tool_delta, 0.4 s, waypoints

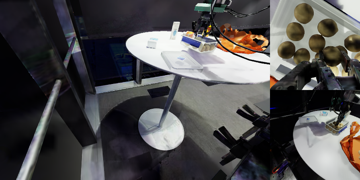R 419 168 748, 0 100 0, -78 0 62, 35. Camera 226, 3 64 77, 100 -4 0

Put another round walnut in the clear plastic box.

R500500499500500500515
